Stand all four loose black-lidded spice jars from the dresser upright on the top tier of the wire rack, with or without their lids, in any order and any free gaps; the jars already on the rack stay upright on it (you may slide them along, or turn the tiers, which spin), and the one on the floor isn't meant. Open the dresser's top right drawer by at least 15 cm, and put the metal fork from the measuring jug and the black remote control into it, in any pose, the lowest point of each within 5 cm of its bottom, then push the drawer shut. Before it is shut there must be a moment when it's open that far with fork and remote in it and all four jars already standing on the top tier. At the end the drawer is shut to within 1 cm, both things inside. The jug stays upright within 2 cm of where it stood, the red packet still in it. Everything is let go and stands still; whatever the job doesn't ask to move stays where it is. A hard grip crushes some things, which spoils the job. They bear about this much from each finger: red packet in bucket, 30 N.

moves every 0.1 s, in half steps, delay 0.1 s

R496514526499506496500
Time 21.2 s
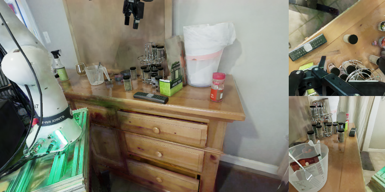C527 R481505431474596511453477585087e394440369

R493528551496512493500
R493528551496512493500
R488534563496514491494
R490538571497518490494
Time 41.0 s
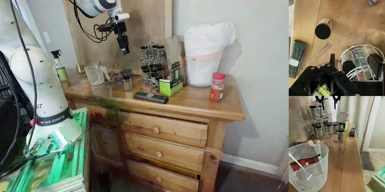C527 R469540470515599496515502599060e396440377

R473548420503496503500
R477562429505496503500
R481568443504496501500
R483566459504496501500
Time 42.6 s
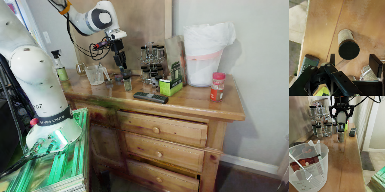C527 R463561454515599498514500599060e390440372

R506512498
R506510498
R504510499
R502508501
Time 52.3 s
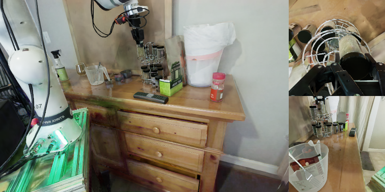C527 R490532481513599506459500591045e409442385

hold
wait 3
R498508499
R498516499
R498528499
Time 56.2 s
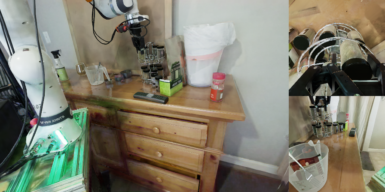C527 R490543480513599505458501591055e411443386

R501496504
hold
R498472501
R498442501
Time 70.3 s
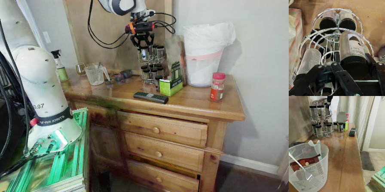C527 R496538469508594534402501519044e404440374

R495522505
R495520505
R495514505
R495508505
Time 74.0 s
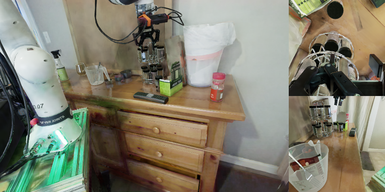C527 R501536449499598522405506471060e404440371

R554546455472450497500
R554550461472450497500
R551554464472450497500
R543568468477464498500
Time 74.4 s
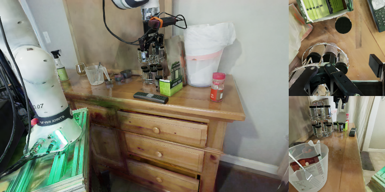C527 R506542444498599512416505447060e410441375

R536572472484478500500
R533572475487488499500
R533562477491492498500
R528544480493494498500
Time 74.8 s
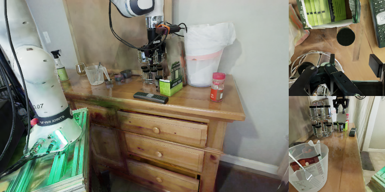C527 R509551442496600506423501437060e415442379

R521538484493498498500
R517532487495498497500
R513530488
R512530489
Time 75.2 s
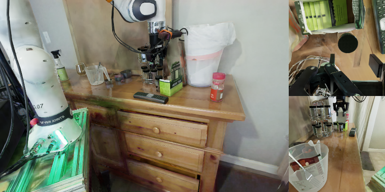C527 R511557441496600504424500435060e418443382

R509530487
R509530487
R507532488
R507528488
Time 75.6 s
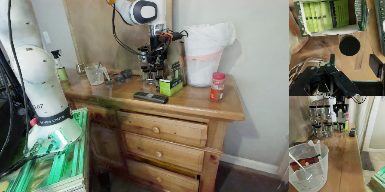C527 R512559441496600504424500435060e419444383

R505522488
R505516488
R505512488
R505510488
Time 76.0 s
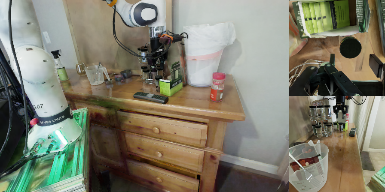C527 R512562441497600503424500435060e420444384

R503510489
R502508491
R501504496
hold
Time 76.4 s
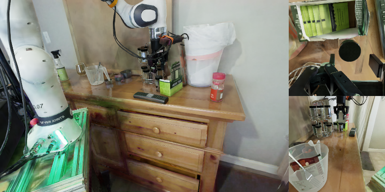C527 R513563439497600503424500435060e421444384

hold
hold
hold
hold
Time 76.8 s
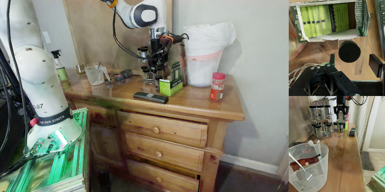C527 R513563439497600503425500434060e421444384

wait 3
R500504500
R500510500
R500516500
R498522501
R498526501
R499526502
R499522502
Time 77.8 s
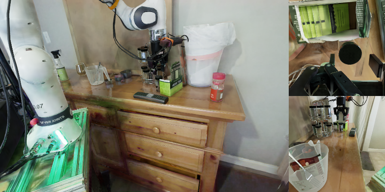C527 R513566439498600502425500434060e422445385

R499522502
R499522502
R499522502
R499524502
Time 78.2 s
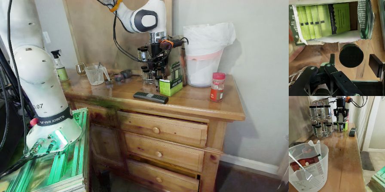C527 R513568439498600502425500434060e423445386

R497524503
R497524503
R497524503
R497520503
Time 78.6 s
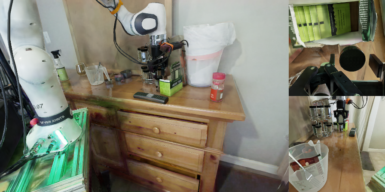C527 R513571439498600502425500434060e424446387

R497520503
R497520503
R497522503
R497524503
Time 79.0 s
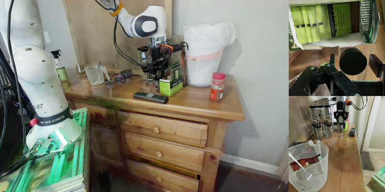C527 R513574439498600501425499434060e425446388

R497524505
R497522505
R497516505
R497510505
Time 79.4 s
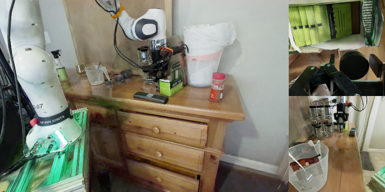C527 R513577439498600501425499434060e426447389

R495504505
R495502505
R495502505
R497502503
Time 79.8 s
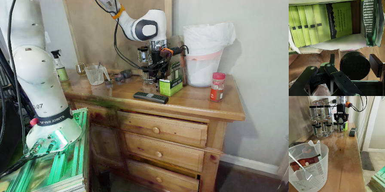C527 R513577439498600502424499435060e426447389

hold
hold
hold
hold
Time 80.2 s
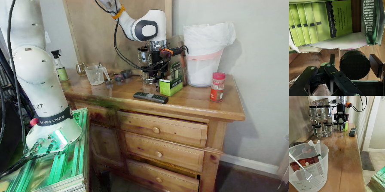C527 R512577440497600502424500435060e426447389

hold
R502500499500500500460
R502500499500500500460
R502500499500500500460
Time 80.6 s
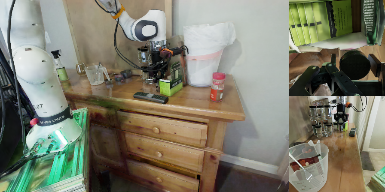C527 R512577440497600503424500435052e426447389

R500500500500500500460
R500500500500500500460
R500500500500500500460
R500500500500500500460
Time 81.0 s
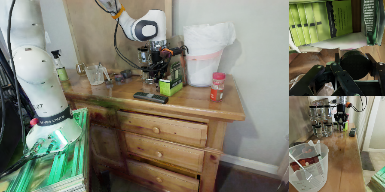C527 R512577440497600503424500435045e426447389

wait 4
R500472500
R500446500
R501402502
R496366501
R491342506
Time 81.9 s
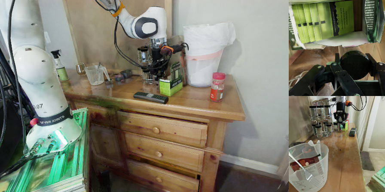C527 R513574440498600504424501435045e426447388

R488332509
R484336519494502500490
R482344527492502500490
R484350533492502500490
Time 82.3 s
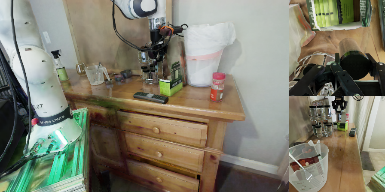C527 R513553444498600506425502433045e418443382

R484354535490504501490
R488382549490502501490
R490412558490500501490
R495448545490500501490
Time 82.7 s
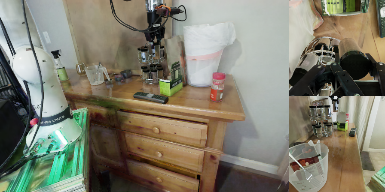C527 R511530452498600507427503432045e414442380

R495480545490502501490
R497500542490506501490
R497508542490506501490
R496506540490506501490
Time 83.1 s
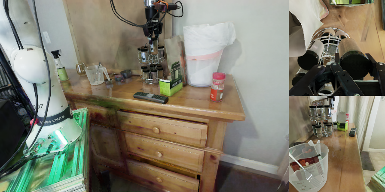C527 R509527460498600507428503430045e415443383

R498500532490506501490
R501502520492506500490
R503504510491508498490
R503506503491508498490
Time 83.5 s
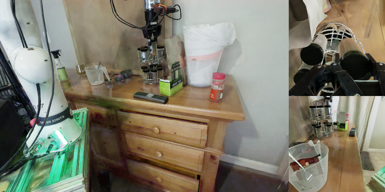C527 R508529465497600506428502430045e418444386

R503508503493506498490
R503510503493506498490
R503510505493506498490
R503508505495506495490
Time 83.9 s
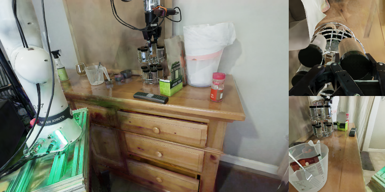C527 R508531465496600505428500430045e418444387

R505502505495506495490
R503498503495506495490
R502496501495506495490
R502494501495506495490
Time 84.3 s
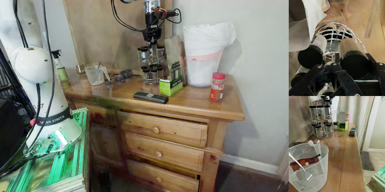C527 R508533466496600504428500430045e419444387

R504494499495506495490
R504494499495506495490
R504494499
R504494499
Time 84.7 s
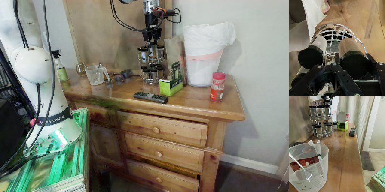C527 R508533466497600503427500432045e419444388

R504496499
R501498498
hold
hold
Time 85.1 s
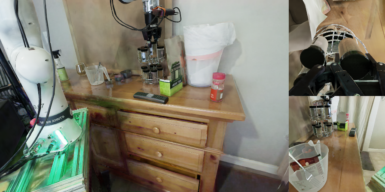C527 R509532466498600502426500433045e419444388

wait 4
R498508499
R498516499
R499528498
R499536498
R499538498
R500536500
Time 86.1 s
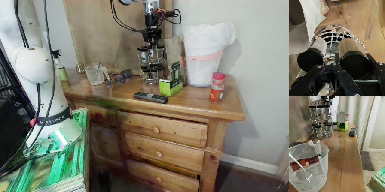C527 R509535466497600501426499433045e419445388

R500530500
R501528502
R501526502
R501526502
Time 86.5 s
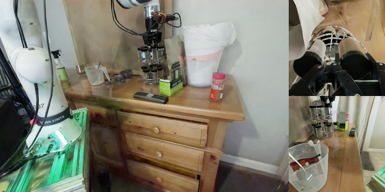C527 R509539466497600501426498433045e420445389

R500524500
R500518500
R500512500
R501508502
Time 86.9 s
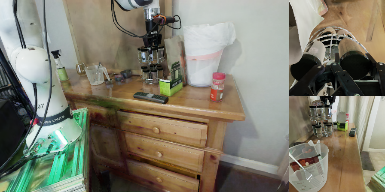C527 R509541466497600501426498433045e421445389

R501508502
R500506500
R498504499
R498504499
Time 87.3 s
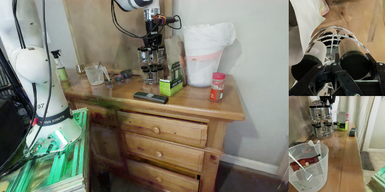C527 R509542466498600501426499433045e421445389

R498504499
R497504497
R497504497
R498504499
